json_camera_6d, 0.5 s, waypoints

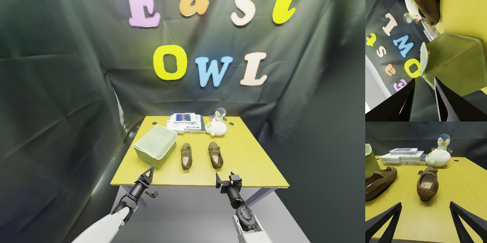R 253 320 619, -4 -43 90, 100 -3 3, 89. L -184 284 603, 39 -56 73, -53 52 68, 36. Base. Camera 739, 0 -79 -61
{"right": {"position": [0.253, 0.320, 0.619], "rotation": [-0.011, -0.902, -0.432, 0.999, -0.026, 0.029], "gripper": 0.089}, "left": {"position": [-0.184, 0.284, 0.603], "rotation": [0.757, 0.647, 0.097, -0.527, 0.515, 0.676], "gripper": 0.036}, "base": [0.000, 0.000, 0.000]}

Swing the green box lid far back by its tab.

{"right": {"position": [0.253, 0.321, 0.619], "rotation": [-0.012, -0.902, -0.432, 0.999, -0.027, 0.029], "gripper": 0.089}, "left": {"position": [-0.170, 0.280, 0.623], "rotation": [0.716, 0.697, 0.039, -0.514, 0.489, 0.705], "gripper": 0.036}, "base": [0.001, -0.001, 0.000]}
